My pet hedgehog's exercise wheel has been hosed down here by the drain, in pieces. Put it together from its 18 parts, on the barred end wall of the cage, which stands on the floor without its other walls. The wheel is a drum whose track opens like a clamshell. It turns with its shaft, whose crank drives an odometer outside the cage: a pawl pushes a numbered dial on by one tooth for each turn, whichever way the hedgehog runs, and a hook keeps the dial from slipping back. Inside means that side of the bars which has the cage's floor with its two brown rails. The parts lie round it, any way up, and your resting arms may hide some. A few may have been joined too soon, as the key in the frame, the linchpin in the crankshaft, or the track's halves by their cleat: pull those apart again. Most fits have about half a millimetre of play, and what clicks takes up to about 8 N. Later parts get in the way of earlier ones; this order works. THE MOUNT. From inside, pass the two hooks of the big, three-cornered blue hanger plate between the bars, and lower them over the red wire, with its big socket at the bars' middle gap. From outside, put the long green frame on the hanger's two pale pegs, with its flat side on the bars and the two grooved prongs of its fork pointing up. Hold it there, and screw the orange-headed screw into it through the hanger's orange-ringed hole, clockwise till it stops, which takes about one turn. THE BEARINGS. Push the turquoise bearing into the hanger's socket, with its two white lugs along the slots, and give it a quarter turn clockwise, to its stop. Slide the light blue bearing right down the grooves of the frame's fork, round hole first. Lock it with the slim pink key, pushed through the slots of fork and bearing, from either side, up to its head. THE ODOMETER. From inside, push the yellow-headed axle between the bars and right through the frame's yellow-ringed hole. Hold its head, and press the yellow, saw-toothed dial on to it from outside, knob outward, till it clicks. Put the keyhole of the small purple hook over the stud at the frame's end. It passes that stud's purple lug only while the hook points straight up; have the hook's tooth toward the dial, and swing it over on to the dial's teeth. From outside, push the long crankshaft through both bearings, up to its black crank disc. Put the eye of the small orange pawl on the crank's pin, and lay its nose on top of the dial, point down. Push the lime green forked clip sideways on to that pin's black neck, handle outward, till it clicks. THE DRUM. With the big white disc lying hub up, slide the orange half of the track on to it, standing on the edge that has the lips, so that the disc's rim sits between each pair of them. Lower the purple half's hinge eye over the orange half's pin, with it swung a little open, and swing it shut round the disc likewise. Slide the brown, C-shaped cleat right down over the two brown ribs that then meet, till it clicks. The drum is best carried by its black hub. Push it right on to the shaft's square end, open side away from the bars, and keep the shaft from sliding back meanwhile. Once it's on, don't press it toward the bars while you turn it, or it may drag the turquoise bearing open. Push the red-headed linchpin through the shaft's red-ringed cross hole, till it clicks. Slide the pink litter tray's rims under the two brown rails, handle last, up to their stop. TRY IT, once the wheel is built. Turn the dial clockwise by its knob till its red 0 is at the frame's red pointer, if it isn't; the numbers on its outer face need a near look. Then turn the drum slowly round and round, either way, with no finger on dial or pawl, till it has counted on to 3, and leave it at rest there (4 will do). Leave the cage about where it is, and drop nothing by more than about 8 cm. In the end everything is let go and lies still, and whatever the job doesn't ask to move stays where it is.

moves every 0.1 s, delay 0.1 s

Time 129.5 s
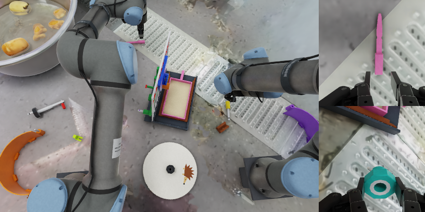C569 R585720359465582545503453588044 L482728444499600501491499600031

R474485494506495510490
R488493497502498505490
R497499500
hold
hold
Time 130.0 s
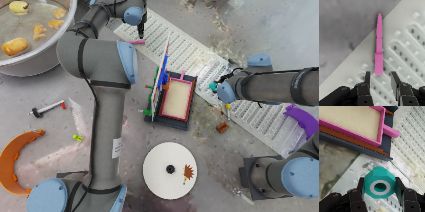C569 R578716358456576547504450586044 L482728444499600501491499600031

hold
R495499501501499501490
R485497503503498504490
R469494505506496509490
R455490506508494514490
R443485505510491517490
R436479502512489519490
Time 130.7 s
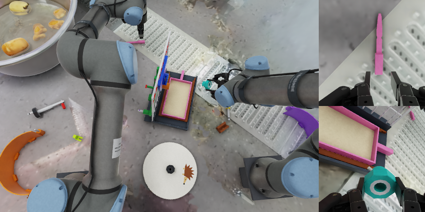C569 R564713360442564550507443582044 L482728444499600501491499600031

R433473497512488521490
R434469492512488522490
R439467487511487521490
R446468483510487519490
R456471482508489516490
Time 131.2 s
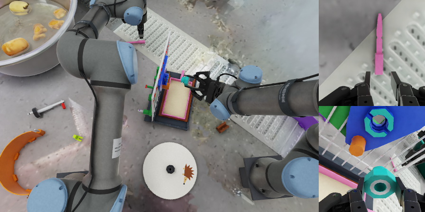C569 R536699356416531545513431572044 L482728444499600501491499600031

R467476484506491512490
R480485489504494508490
R492494495502497503490
R498499498
hold
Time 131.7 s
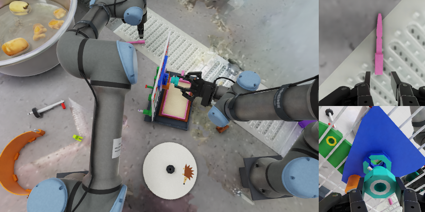C569 R527693352410519539515429569044 L482728444499600501491499600031

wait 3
R498500500
R495501500
R493501501500501500490
R493501501
R495500501
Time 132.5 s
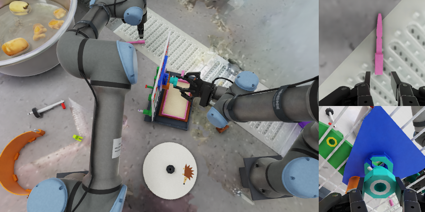C569 R525692352410519540515429569044 L482728444499600501491499600031

R496500501
R497501501
R496501501
R496501501
R496500501
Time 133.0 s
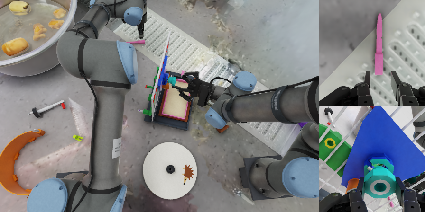C569 R523692352410519540516429569044 L482728444499600501491499600031

R497501501
R497501501
R496501501
R496500501
R496501501
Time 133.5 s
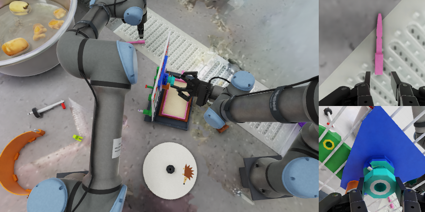C569 R522692353410519540516429569044 L482728444499600501491499600031

R496501501
R497501501
R497500501
R498500501
R497500501
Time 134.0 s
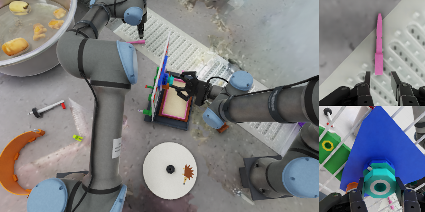C569 R521692353410519540516429569044 L482728444499600501491499600031

R497501501
R497501501
R497500501
R498500501
R498500501
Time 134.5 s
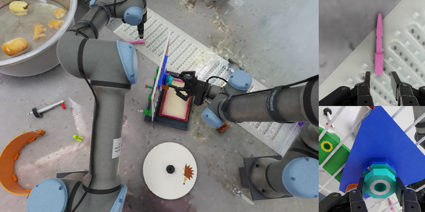C569 R520692353410519540515429569044 L482728444499600501491499600031

R498500501
R497501501
R497501501
R497500501
R497500501
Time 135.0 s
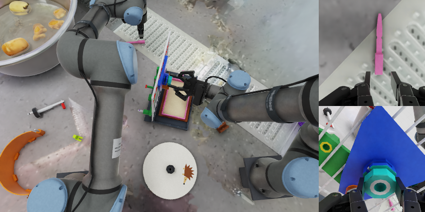C569 R519692353410519540516429569044 L482728444499600501491499600031

R498500500
hold
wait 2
R500501500493500502490
R500501500487499504490
R500500499481499505490
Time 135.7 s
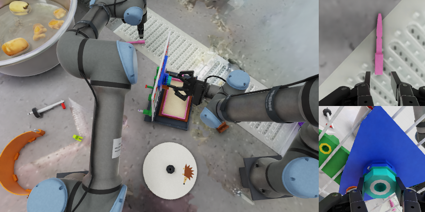C569 R519693353410520538517434574044 L482728444499600501491499600031

R500500499480499505490
R500500499479500505490
R499500499479499505490
R499501499479500505490
R499501499479499505490
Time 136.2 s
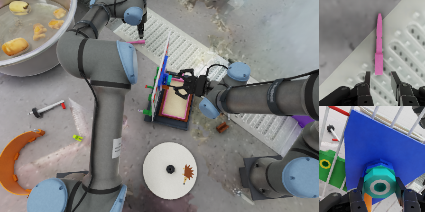C569 R519693353408524531520462590044 L482728444499600501491499600031

R500501499479500505490
R500500499479499505490
R500500499479500505490
R499500499480500505490
R499501499480500505490
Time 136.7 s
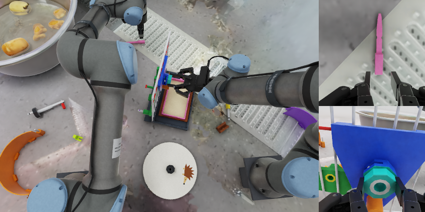C569 R519693353406526523522495597044 L482728444499600501491499600031

R500500499479500505490
R500500499479499505490
R500500499479499505490
R499500499479499506490
R499500499479500506490
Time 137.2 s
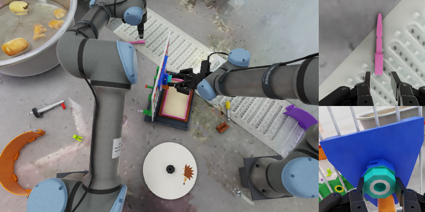C569 R519693353404524514521528594044 L482728444499600501491499600031

R500500499479500505490
R500500499480500505490
R500500499482500504490
R499500499484500504490
R499500499487499503490
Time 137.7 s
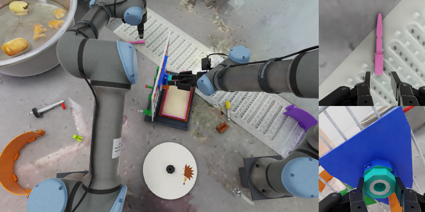C569 R519693353403521508519555581044 L482728444499600501491499600031

R499500499489499503490
R500500499490499503490
R500500499490500503490
R500500499490500503490
R499500499490500502490
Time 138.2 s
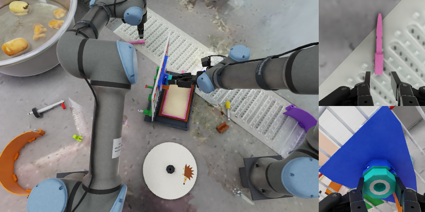C569 R519693353402518505516569571044 L482728444499600501491499600031

R500500499493499502490
R500500499497499501490
hold
hold
hold
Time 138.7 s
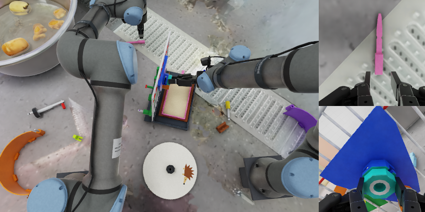C569 R519693353401516504515573567045 L482728444499600501491499600031

R500501499500500500515
R500501499500500500515
R500501499500500500515
R500500500500500500512
hold
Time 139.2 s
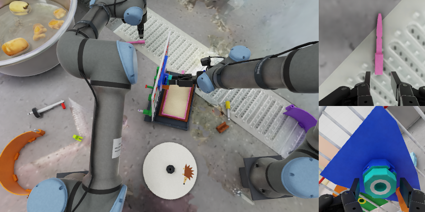C569 R518693353401516503514573567060 L482728444499600501491499600031

hold
R516498500
R544493499
R556490498
R537491499
R512496499
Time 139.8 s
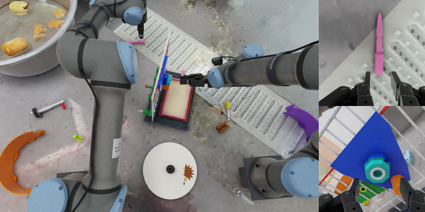C569 R533690352401516503515573567060 L482728444499600501491499600031

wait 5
L500500499500499500500
L498500498499497499500
L495501496499493499500
L490501494499489499500
L487501492499485499500
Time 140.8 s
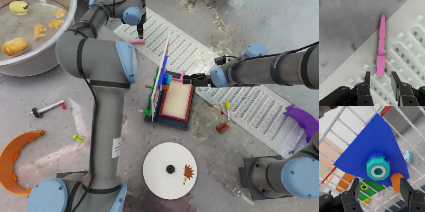C569 R533690352401516503514573567060 L481729442500600500484500599031

L485500490498482499500
L483501488498478499500
L481501485498475499500
L478502483497473499500
L477501480497471499500
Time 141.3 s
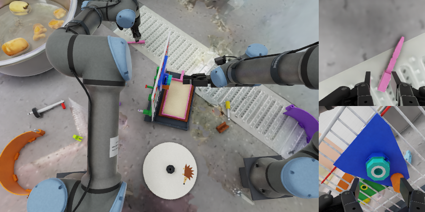C569 R533690352401516504514573567060 L473729436502600497452504587031

L476502478496469499500
L476502475496467499500
L476501474495466499500
L476501472495465500500
L476501470495464500500
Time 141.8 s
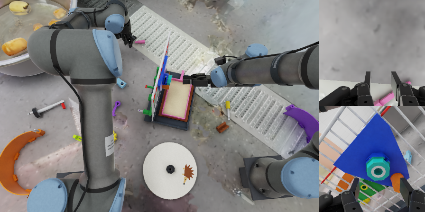C569 R533690352401516504514573567060 L462730425506599492415510552031

L477502468495464500500
L478501467494464500500
L480501466494464501500
L481501466494465501500
L483501465494465501500
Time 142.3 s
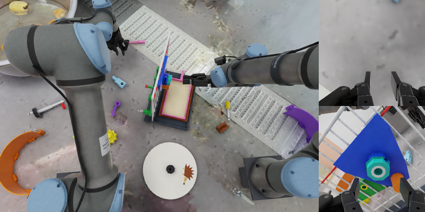C569 R533690352401516504514573567060 L453731409511599488401511498031

L484500465493467501500
L486500465493468501500
L487499467494470501500
L489500469494471501500
L490499471494474501500
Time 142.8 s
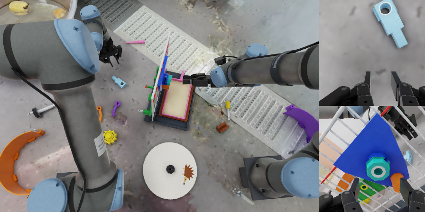C569 R533690352401516504514573567060 L447731394517597484414507450031

L492500473494476501500
L494499476495479501500
L495500480496482501500
L496499484497486501500
L497500488498490501500
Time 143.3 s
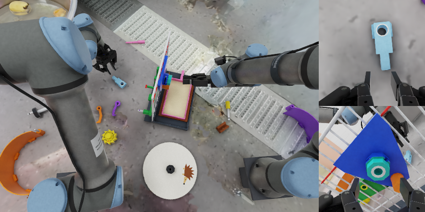C569 R533690352401516504514573567060 L444731383520596483434501425031

L499499493498494500500
L499500497
hold
hold
hold
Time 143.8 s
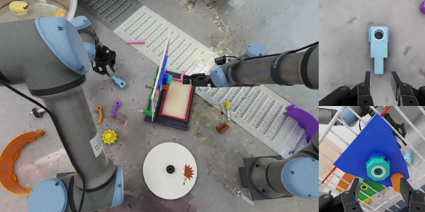C569 R533690352401516504514573567060 L444731381521596482438499422031

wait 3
L502506499500500500508
L504511497500501500508
L505516496500501500508
L506517495
L505516496
L504514496
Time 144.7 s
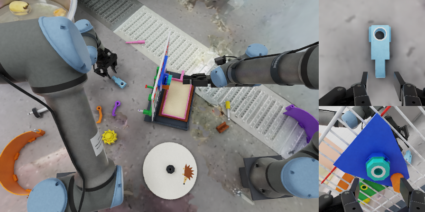C569 R533690352401516504514573567060 L445737381521596483437500422039

L504512496
L504512496
L504512496
L503511496
L503508497
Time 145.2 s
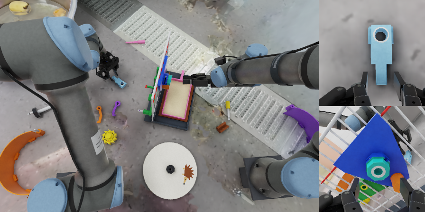C569 R533690352401516504514573567060 L446741380521596483437500422039

L503505498
L502502498
L501501499500500500461
L501501499500500500461
L501501499500500500463
